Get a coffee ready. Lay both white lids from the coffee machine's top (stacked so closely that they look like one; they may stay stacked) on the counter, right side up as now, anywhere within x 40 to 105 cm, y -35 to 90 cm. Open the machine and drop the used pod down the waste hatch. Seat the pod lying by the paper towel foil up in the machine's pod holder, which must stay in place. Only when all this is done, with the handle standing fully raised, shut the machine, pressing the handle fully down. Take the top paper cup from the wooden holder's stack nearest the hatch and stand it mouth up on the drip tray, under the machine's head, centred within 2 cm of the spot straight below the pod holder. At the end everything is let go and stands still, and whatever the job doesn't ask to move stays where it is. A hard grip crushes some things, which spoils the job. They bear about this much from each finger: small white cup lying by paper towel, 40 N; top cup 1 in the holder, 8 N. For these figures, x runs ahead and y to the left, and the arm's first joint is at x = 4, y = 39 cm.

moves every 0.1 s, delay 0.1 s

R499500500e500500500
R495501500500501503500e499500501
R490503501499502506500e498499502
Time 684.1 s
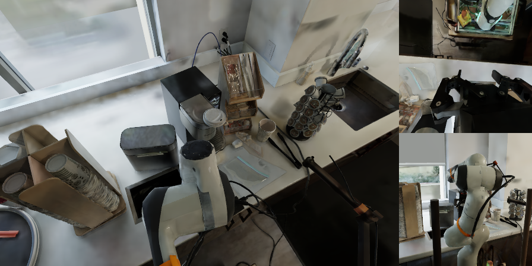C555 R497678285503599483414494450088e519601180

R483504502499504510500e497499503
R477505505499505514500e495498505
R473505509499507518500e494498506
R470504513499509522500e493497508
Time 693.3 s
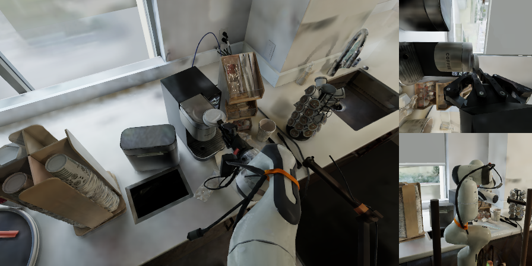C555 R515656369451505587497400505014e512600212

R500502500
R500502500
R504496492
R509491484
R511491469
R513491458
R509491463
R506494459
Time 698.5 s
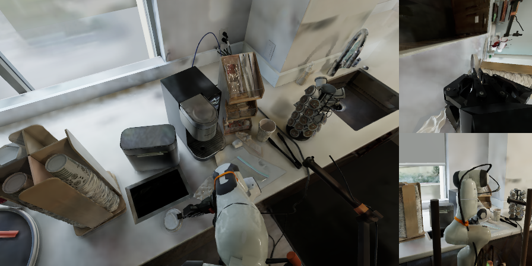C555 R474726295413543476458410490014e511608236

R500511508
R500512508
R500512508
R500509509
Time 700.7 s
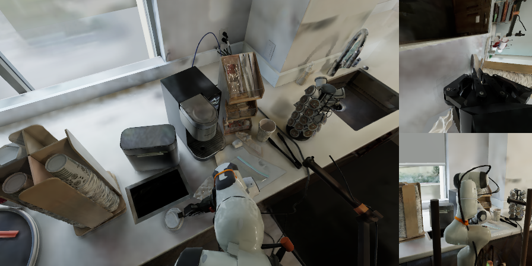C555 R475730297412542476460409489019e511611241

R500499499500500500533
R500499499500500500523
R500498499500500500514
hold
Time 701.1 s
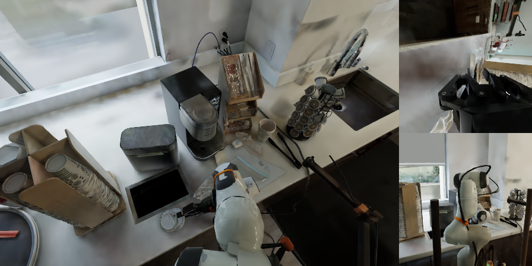C555 R475731297412542476460409489047e511611241

hold
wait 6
R499501499502500492500
R499503499504500484500
R498506498506500476500
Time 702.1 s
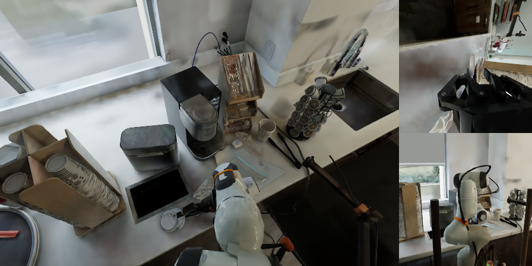C555 R476732298415548477454412487047e510609237

R495505497507500472500
R493504495507501471500
R494504495507502470500
R501502496507502472500
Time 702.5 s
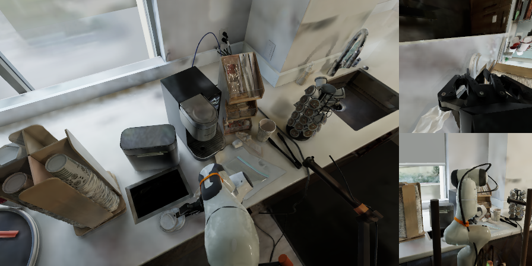C555 R475733298432570479433429480047e507604228

R508499497507502474500
R518491503508502480500
R525484508509502486500
R527475516515500492487
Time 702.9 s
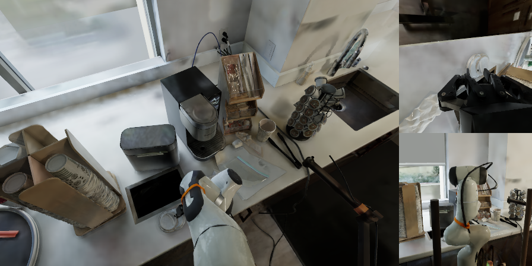C555 R479731300446583485421444474046e507601217

R526469521520497496487
R525465524524494498480
R524463525526492499490
R524463526527492499480
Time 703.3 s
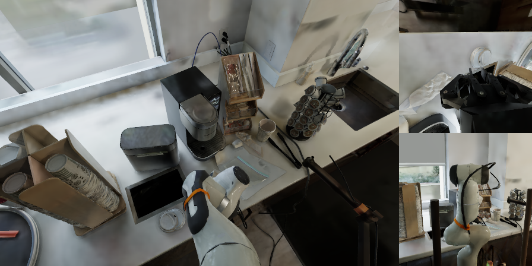C555 R486720308448585500422453458024e509599209

R523463526528491499490
R522463527528491499481
R520463527528491500490
R520463528528492501488
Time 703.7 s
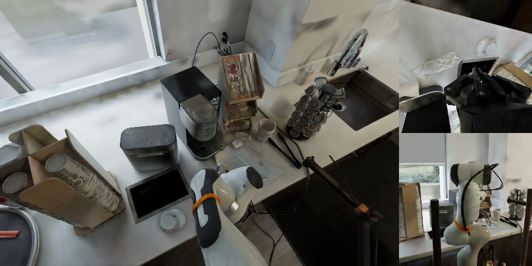C555 R492710315448584515427465441003e511598202

R520463529528492501500
R521460532529493501500
R522458536529493501500
R523453545528498501500
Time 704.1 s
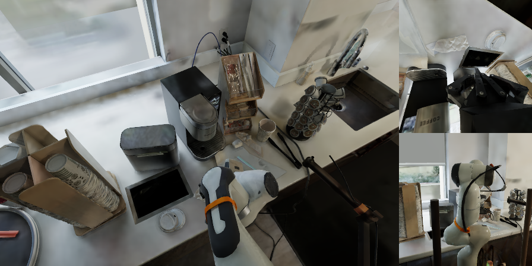C555 R500697324444575535433484427000e513598197

R524449552527502501500
R523449559524510502500
R522450563520515503500
R520453565516520505500
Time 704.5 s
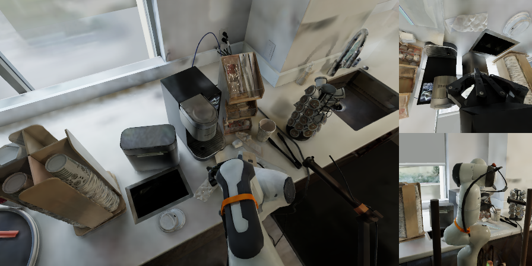C555 R506682337445563554428498430000e514598196

R520457567512522505500
R518465565509521505500
R515472562507520504500
R507484553504515503500
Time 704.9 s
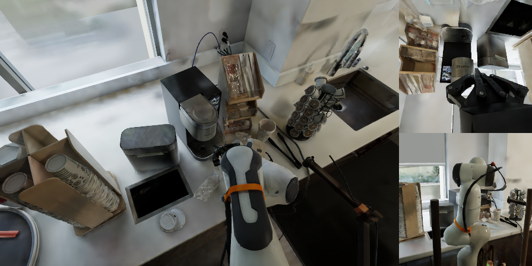C555 R513667355455551573415501447000e513598201

R500494543502510502500
R496500535500507501500
R496503527499505501500
R496503523499505500500
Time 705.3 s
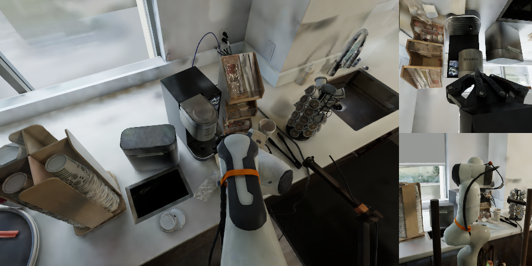C555 R512666362457550575413500451000e512599206

R495503521499504500500
R494503520500504500500
R494503520500504500500
R494504520499504500500
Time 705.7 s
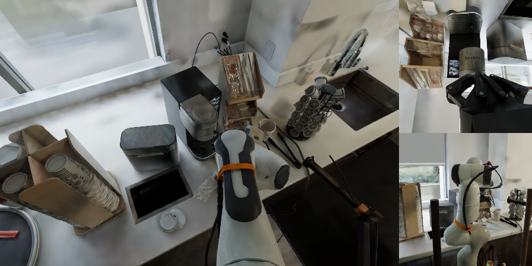C555 R511665364458550576413500451000e511599208

R495505519499503500500
R496505516499503500500
R497504514499503500500
R497504512499503501500
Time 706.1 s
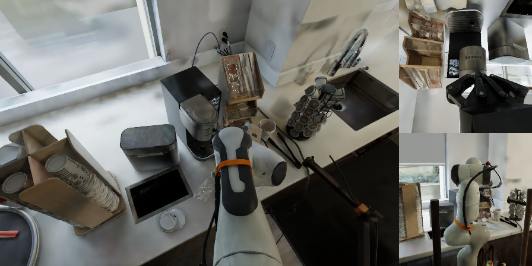C555 R511666366458550576413501451000e511599210

R497503510500503501500
R497504510500503501500
R497504509499503500500
R498504509
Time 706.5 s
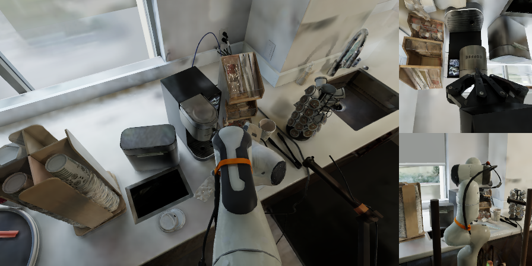C555 R510666367459550576412500453000e510599212

R498503507
R500501504
hold
hold
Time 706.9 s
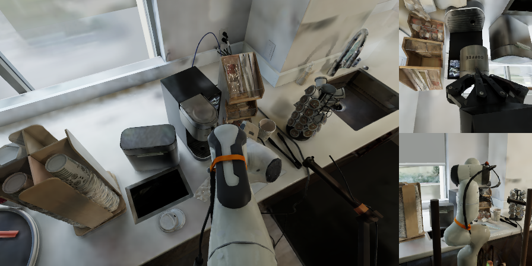C555 R510667369460551576411500454000e510600213

R501499498
R501499498
R500500498
R500500498
R500500498
R500500498
R500500498
R500500498
R499496500
R498493503498500499500
R498487503496500498500
R498483503495499497500
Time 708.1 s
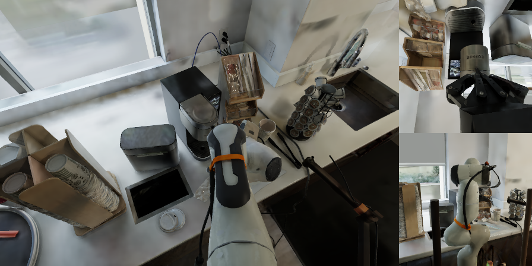C555 R510666370461552576411500454000e510600213

R497478503493499497500
R497475502492499496500
R495470503488499495500
R494466504486499494500
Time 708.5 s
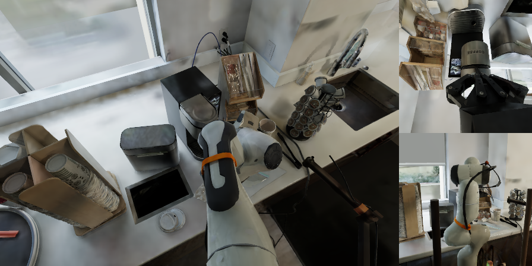C555 R510659371465560572411502455000e510599213

R493464506484499494500
R493465508483499494500
R496469509483500494500
R499473511484500493500
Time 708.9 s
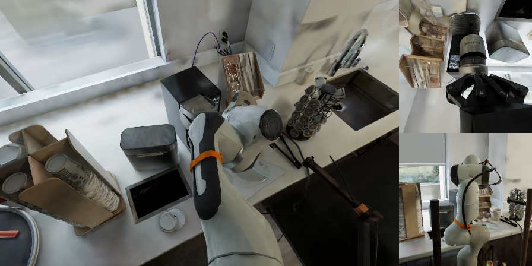C555 R506645371469573561411501454000e509600214

R501486511488500495500
R502496510492500497500
R503505507494500498500
R504508504495500499500
